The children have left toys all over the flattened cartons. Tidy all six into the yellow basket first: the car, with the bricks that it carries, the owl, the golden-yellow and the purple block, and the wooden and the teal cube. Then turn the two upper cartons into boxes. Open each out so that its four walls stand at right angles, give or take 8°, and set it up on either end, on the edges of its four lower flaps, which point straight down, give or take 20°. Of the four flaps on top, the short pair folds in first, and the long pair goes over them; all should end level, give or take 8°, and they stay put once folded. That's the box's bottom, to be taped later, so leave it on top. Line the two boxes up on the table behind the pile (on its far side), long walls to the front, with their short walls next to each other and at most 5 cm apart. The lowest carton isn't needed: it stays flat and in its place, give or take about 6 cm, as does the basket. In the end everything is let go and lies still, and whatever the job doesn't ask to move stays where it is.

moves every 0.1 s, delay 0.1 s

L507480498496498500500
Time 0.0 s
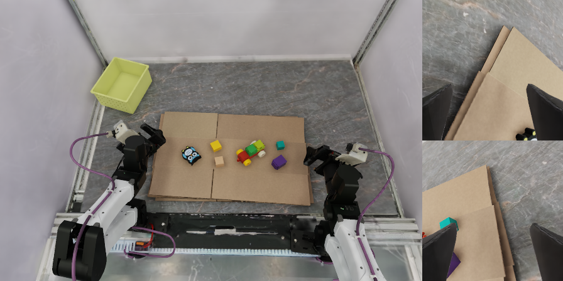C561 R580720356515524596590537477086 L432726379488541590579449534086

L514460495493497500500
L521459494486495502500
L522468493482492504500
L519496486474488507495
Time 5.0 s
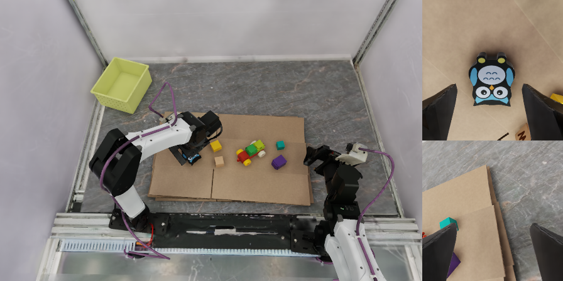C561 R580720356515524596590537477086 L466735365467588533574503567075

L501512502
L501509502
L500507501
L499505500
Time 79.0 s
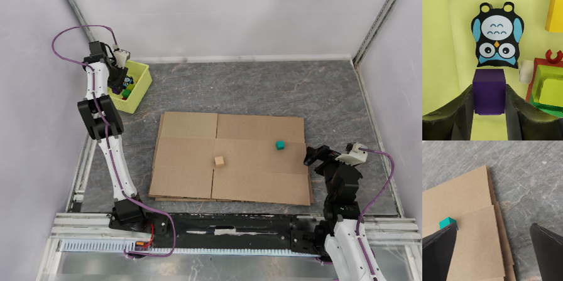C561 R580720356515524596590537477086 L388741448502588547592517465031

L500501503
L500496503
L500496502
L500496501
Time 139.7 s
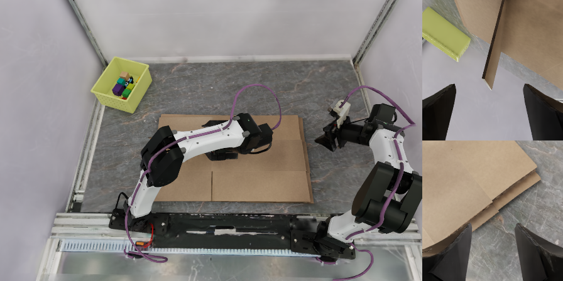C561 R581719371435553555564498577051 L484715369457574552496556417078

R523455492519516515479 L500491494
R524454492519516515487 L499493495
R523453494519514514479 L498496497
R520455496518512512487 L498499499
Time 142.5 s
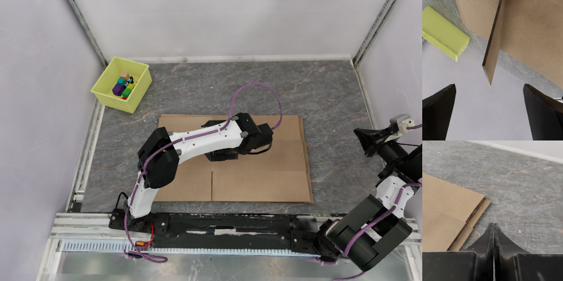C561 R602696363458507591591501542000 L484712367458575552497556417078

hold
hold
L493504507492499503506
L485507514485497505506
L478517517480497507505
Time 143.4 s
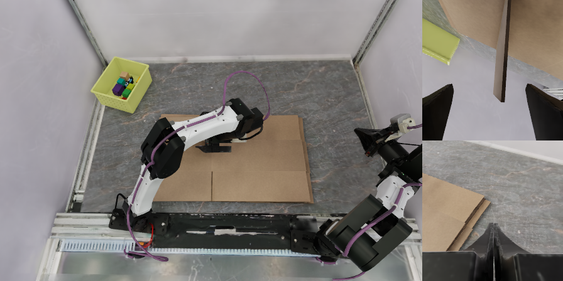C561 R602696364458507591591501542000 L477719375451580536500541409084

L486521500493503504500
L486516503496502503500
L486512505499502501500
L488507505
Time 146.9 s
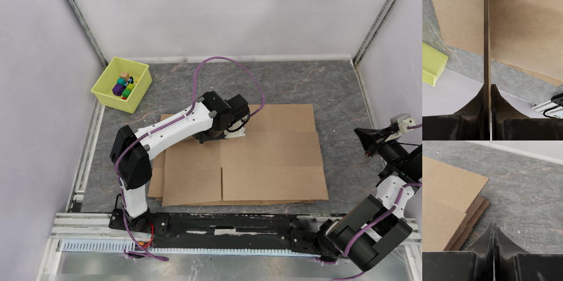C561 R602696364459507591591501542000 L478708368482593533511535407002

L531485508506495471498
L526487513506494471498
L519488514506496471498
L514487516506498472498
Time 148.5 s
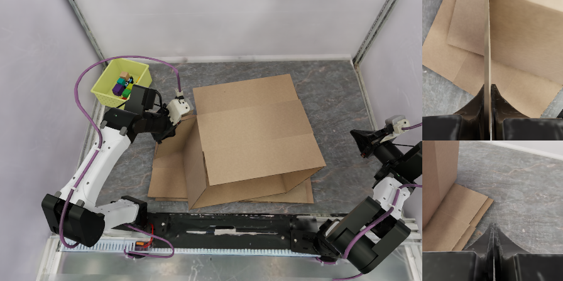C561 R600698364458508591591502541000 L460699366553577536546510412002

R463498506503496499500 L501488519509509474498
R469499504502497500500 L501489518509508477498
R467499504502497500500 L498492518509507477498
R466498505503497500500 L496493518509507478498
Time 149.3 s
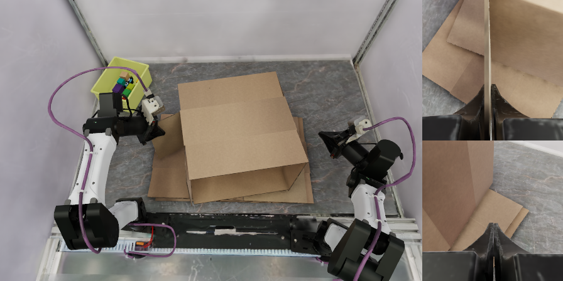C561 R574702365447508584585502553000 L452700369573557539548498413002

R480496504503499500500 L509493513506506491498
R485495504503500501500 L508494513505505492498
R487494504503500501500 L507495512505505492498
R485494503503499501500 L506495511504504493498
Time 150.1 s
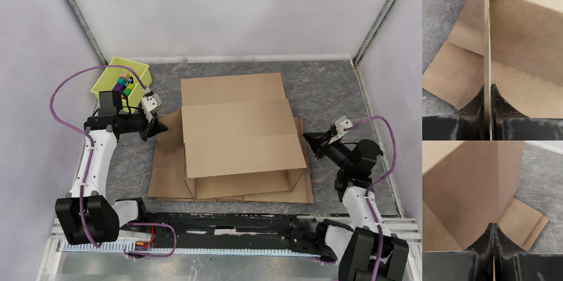C561 R564705365443509582582502557000 L454699372579549538544499410002

R489493502504498501500 L500499499
R491493502503499501500
R493494502
R496494502
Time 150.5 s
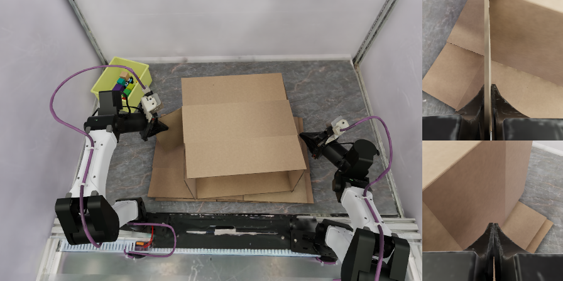C561 R561704365442508581581501558000 L454698372579548538543500410002

R497494502
R497493502
R497493502
R497494501
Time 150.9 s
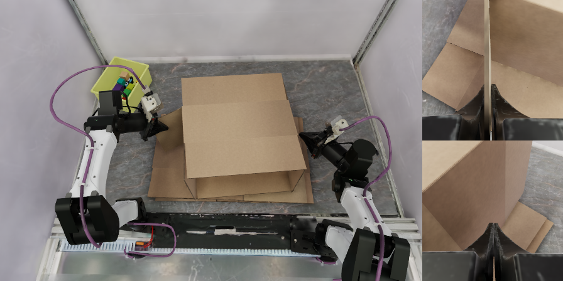C561 R561704366442508581582501558000 L454698372579548538543500410002

R498495501
R499497501
hold
hold
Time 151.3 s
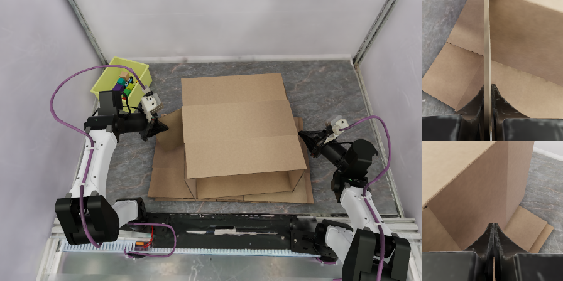C561 R560703366442506581581501558000 L454698372579548537543499410002

hold
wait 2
R495500510500495500500
R491499520500491500500
R491497520500492499500
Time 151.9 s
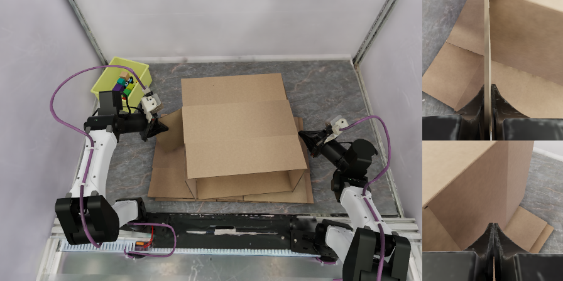C561 R560703366442506581581501558000 L454698372579548537543499410002

R489487522504491499500
R488479518507491498500
R487479519507490498500
R487484513506492498500
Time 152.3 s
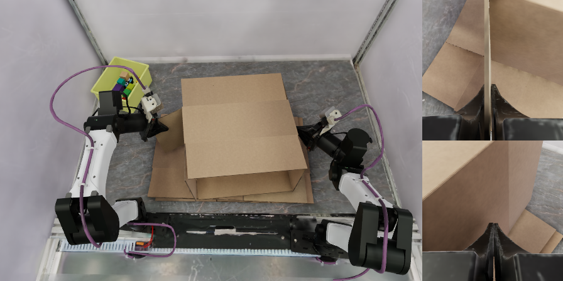C561 R557705373435508576576505564000 L454698372579548537543499410002

R487487505505494498500
R487487500505496498500
R492488501505497498500
R492487500505498499500
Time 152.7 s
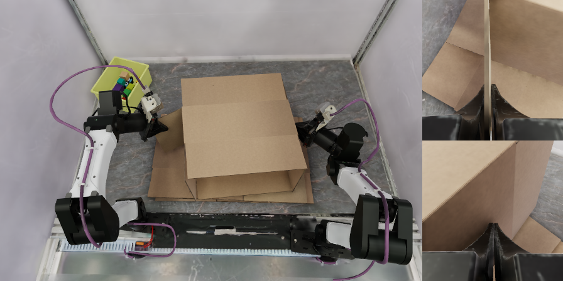C561 R554705375432508573574505567000 L454698372579548537543499410002

R489487498505497499500
R487487497505497499500
R486488496505497499500
R487488495504496499500
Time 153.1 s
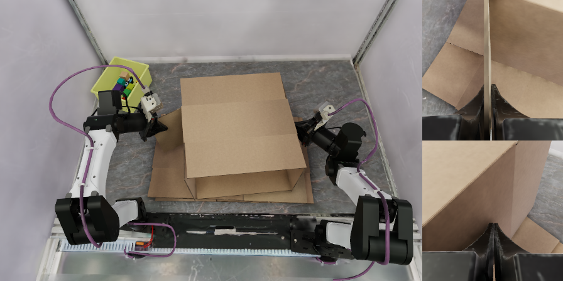C561 R553705375434508575575504566000 L454698372579549538544500410002

R488489494504495499500 L503499500
R489490493504494499500 L503499499
R489490493504494500500 L503499499
R489491493503494500500 L503499499
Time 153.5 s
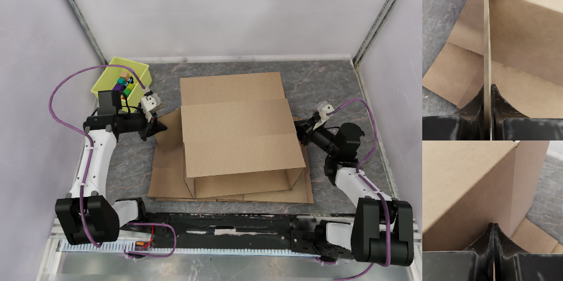C561 R553704376435508576576503565000 L453698372578549539544500410002

R489491493503494500500 L503499499
R490491493503494500500 L502500499
R491493494503494500500 L502500498
R491495494502494500500 L502501497
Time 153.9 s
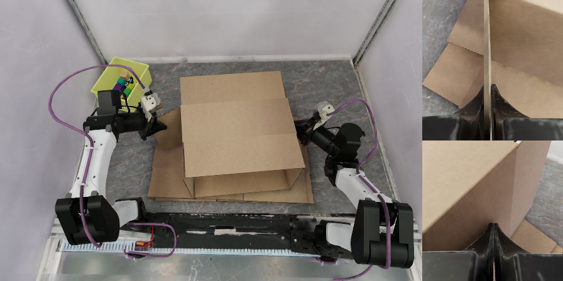C561 R552703376435507576576501565000 L453698373578549539544501410002

R491496495502494500500 L502501497
R491496495501494500500 L502501497
R492496495501495500500 L503501497
R492496495501495500500 L503501497
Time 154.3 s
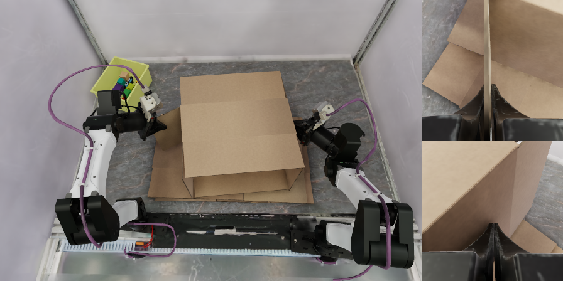C561 R552703376435507576576501565000 L453698373578549540545501411002

R492496495501495500500 L503501497
R492496495501495501500 L503501497
R492496496501495501500 L503501497
R483496491500491501500 L508498495498503496498
R474496486500487502500 L512495493498505494498
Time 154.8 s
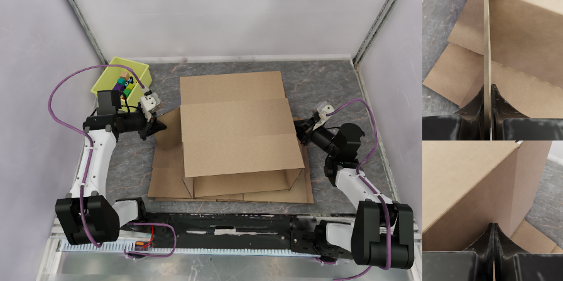C561 R552703375435507576576501565000 L453698373578549540545501411002

R475481484500488502500 L512479492504506495498
R478464483500488502500 L513464490510507495498
R481449483500489502500 L515449488515509495498
R483438486501490502500 L517442484518511495498
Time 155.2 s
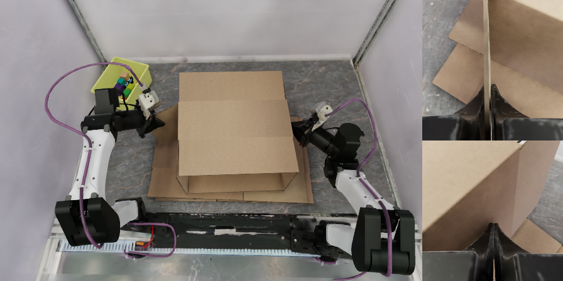C561 R550702373434508574575501567000 L452695375576549543546505412002

R484440486500490502500 L517445481518512496498
R484448483497490502500 L517453480516513496498
R485460483496490502500 L517464479516514497498
R485466482496490502500 L517471479516515497498
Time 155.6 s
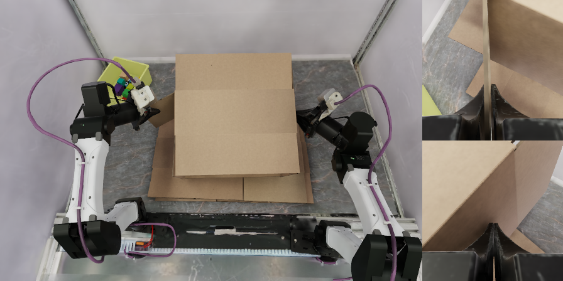C561 R550683372433505574574498567000 L451677375575539553545528415002

R485472483497491502500 L517476479518516497498
R486474483498491502500 L518476480520517497498
R486474483499491502500 L518478482522518498498
R487474484500491502500 L519482483522519498498
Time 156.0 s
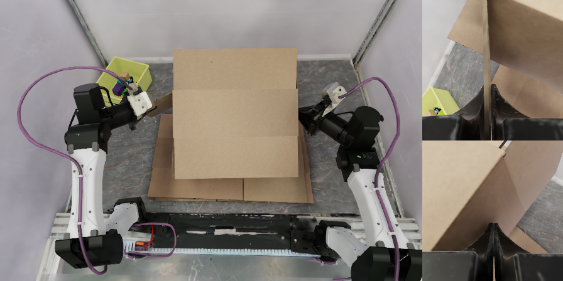C561 R549676370433508574574501567000 L451668373575532558541547422002

R487477485500491502500 L519489484521519499498
R487478486501491502500 L518493484520519499498
R487478486502491502500 L518496484521520500498
R487477485504491502500 L517497484521520501498
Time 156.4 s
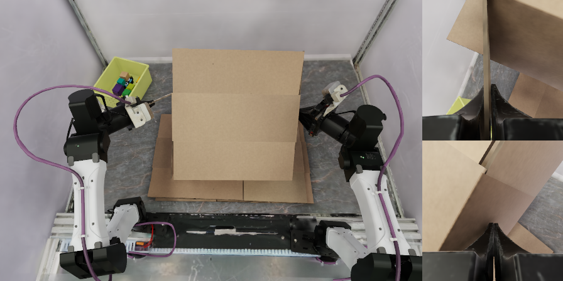C561 R549675368433510573574503567000 L451664372577523560536563431002

R487478486504491502500 L517499484522520502498
R487480486505492502500 L517501484522519503498
R487483486505492502500 L516506484522519504498
R487487487505492502500 L516508484521519505498
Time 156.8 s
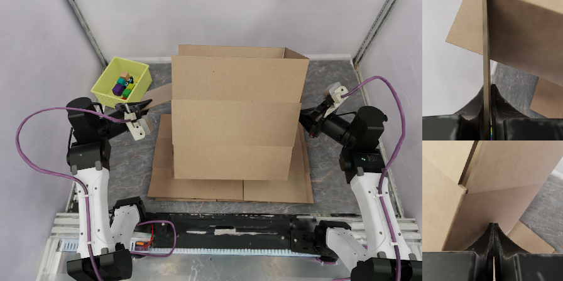C561 R549674366433510573574503567000 L450662370579514560527579446002

R487494487504492502500 L516512484521519506498
R487502489503492502500 L517514483522520507498
R487508490502492502500 L517517482523520507498
R487508491503492502500 L517517481523519508498
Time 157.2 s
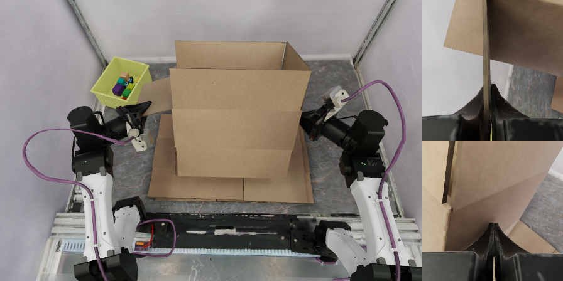C561 R549675364433510574574503567000 L449665370580509559518590461002

R486507492504492502500 L517517481523518508498
R486505492505492502500 L517515481521517508498
R486501493506492502500 L516514483518516507498
R486497493506491502500 L516514484514516506498
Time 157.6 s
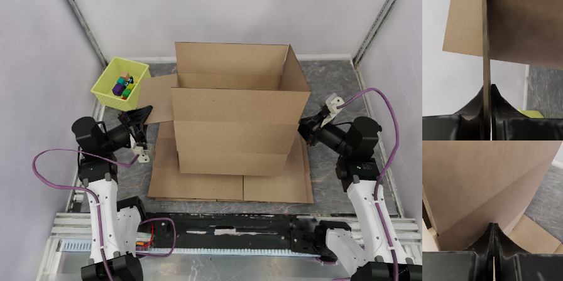C561 R549683363433511574574504567000 L449669368582505557508597479002

R486494493507491502500 L516514484512515505498
R486493493506491502500 L516516484509515504498
R486494493506491502500 L516518484508514503498
R485494493506491502500 L515518484507514503498
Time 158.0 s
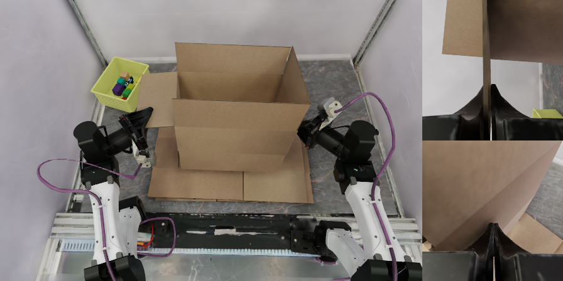C561 R549686363433511574574504567000 L449670368583504556501600491002

R485493492506491502500 L515516484506514502498
R485490492506491502500 L515513485504514501498
R485487492506491502500 L516511485502513500498
R486486493506491502500 L516510485501513499498
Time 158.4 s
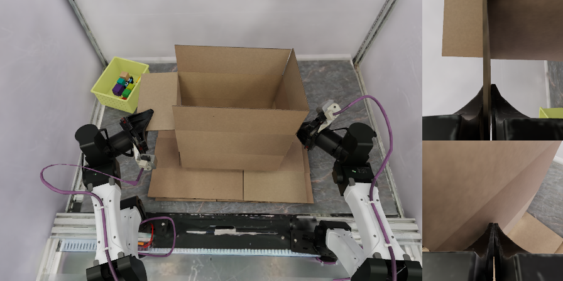C561 R549688363434511574575504566000 L449672367583504556497600497002

R485487493505491502500 L516510485500513499498
R485487492505490502500 L515511486499513499498
R485488492504490502500 L515512486498513498498
R485488492504490502500 L515512486497513498498
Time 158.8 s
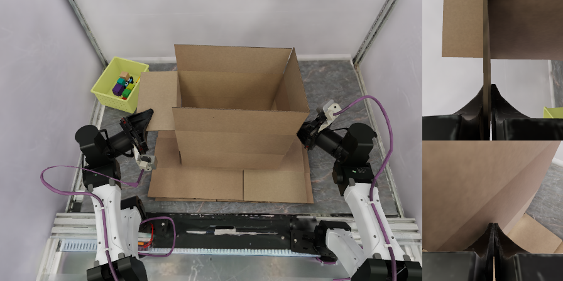C561 R549687364434510574575503566000 L449671367583503556496600500002

R485488492504490502500 L515512486497513498498
R485488492504490502500 L515513486497513498498
R489488493505492502500 L515516486497511498499
R493487494505493502500 L515519486496510498498
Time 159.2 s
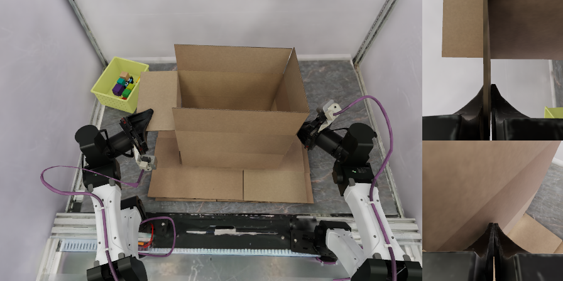C561 R549687364434510574575503566000 L449671367583503555496600500002

R495489493505493502500 L517525484496510499498
R496491492505492502500 L518529484495510499498
R498494493505493502500 L517532486495508499499
R499497494505493501500 L514535489494506499499
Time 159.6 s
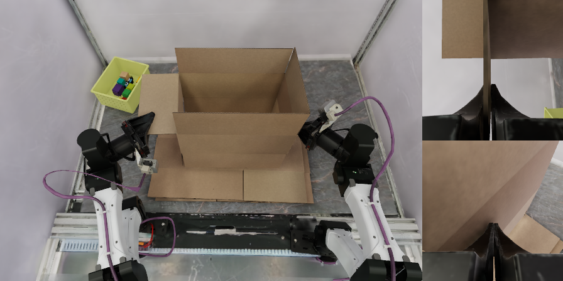C561 R550688364436510576576503565000 L451674365584503555495600502002

R497499494505493501500 L510534493494504499498
R495500494505493501500 L507530496495504499499
R494500495505493501500 L505526498496503499499
R494498495504493501500 L505520498497503499498
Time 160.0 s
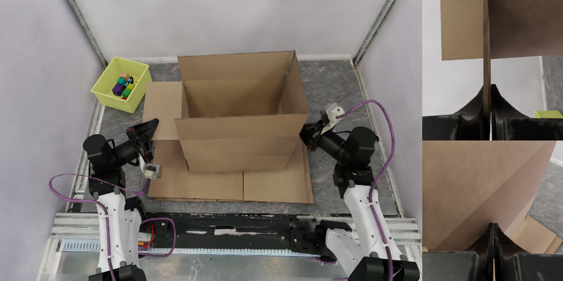C561 R552690364437509577578502563000 L452680364584505554496600498002

R494498495504493501500 L505518498498503500498
R495500496504493501500 L504517498
R495503496503494501500 L504520499
R495505496502494501500 L504522499498502500498
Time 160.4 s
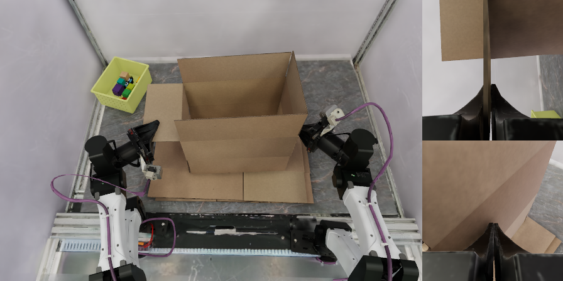C561 R552691364437508577578500563000 L452682364584505554495600498002

R495503496502494501500 L504520499498502499499
R495501496501494501500 L504518498497502499498
R495499497501494501500 L503516499497502499498
R495499496501494501500 L503516499496502499498
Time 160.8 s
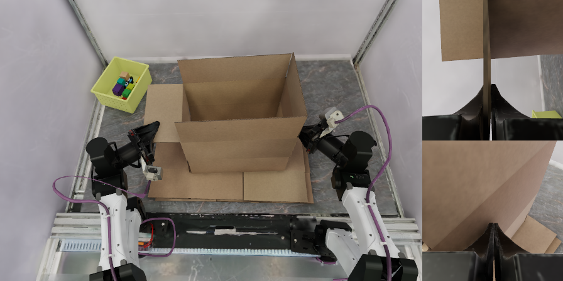C561 R552692364437507577578500563000 L452683364584504554495600500002

R495499496501494501500 L503516499496502499498
R495499496501494501500 L504516499496502499498
R495499496501494501500 L504516499496502499498
R495499497501494501500 L504516499496502499498
R499499497501495501500 L502508499498501499540
R504499498501496501500 L501500500501500499540
R509499501 L499501501500499500540
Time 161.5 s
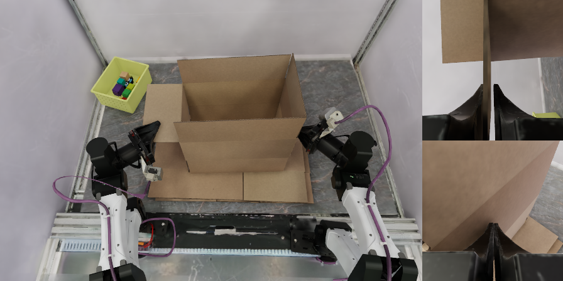C561 R552692363436507576576499565000 L452683363585504553495600500008

R518501506499503500500 L495504505499496500540
R521501508498505500500 L494507507497495499540
R524501510498506500500 L494507507497495499528
R525498511498507500500 L494492511496494499506
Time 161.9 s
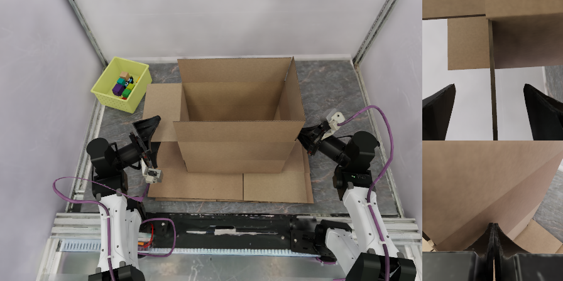C561 R551691361430505571571499570000 L454682361587502549496600503081

R525495511497506499500 L494478514494493498500
R521494511498506499500 L494478514494493498500
R530488519496514498500 L493475516493492498500
R540487527494523497500 L492479516492492498500
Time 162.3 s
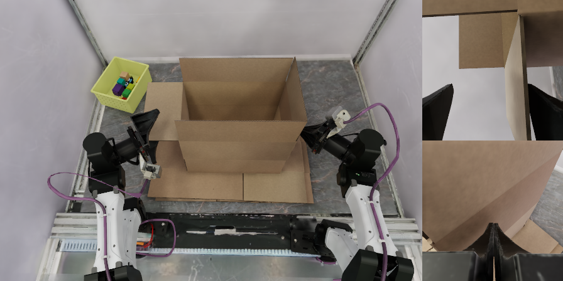C561 R553689362429505570571499571000 L455674362587502548496600504084

R540470532491526495500 L491473518492492498500
R537456534489526494500 L492467519494492499500
R529449530486520493500 L493466519495492499500
R523451524484515492500 L495467518495492499500
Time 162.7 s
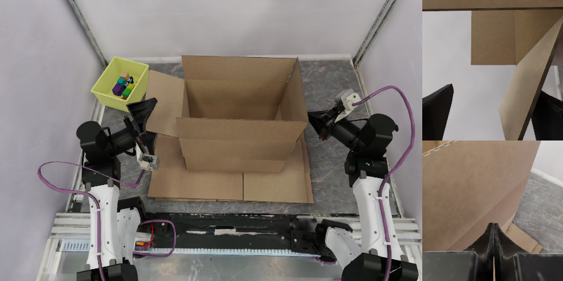C561 R558677367438507578578498563000 L455665364587502549497600502084

R520466518481511493500 L499474519495492499500
R519478514480510493500 L502480519494492499500
R518487511481509494500 L504486520494492499500
R515487511481508493500 L501489522493491499500
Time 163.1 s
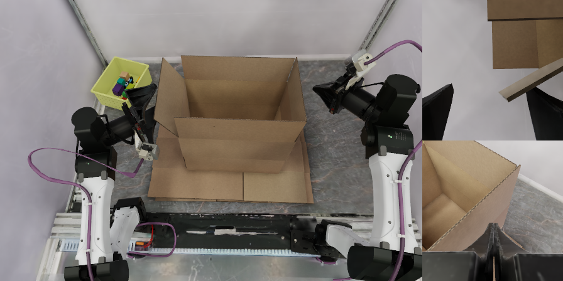C561 R559654373442514580580496559000 L458653366588502548497600503084

R513483511483508493500 L499489523492490498500
R511481511484508493500 L497490523491489498500
R500491512484508494500 L486494519488489496500
R490501514482509495500 L474498515486490495500
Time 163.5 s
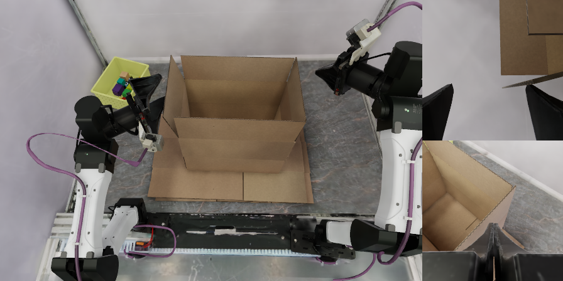C561 R558642376442523578580497560000 L462648369588502548498600499084

R485509516482510495500 L466501513484490494500
R484515519483512495500 L470503510483492493500
R485519521485513495500 L480505507482495493500
R484520521487514494500 L485507505481496492500
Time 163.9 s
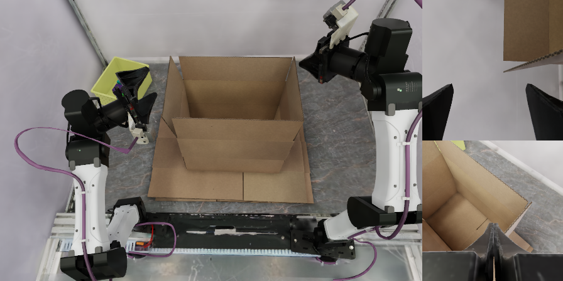C561 R545637379440533573577501563000 L454645372584504554503599488084

R483519525491514494500 L485507507481493492490
R484518529494514495500 L485509508481491492490
R486519531495514495500 L485510510481490493492
R496528530497514496500 L486510510481490493492
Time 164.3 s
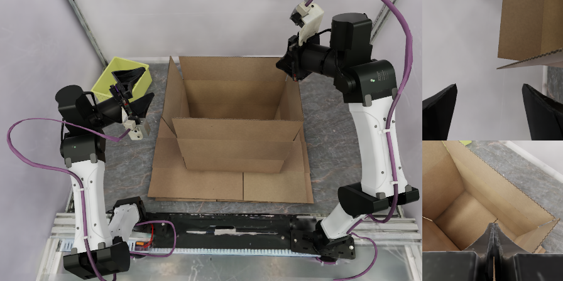C561 R532640381441540570577503563000 L452644372584506554509597475075

R505537527499513497500 L486510511480489493492
R513542523500513497500 L487511510481489493494
R518524534504511498500 L489510509480490493491
R518499547510508499500 L492510508479490492492
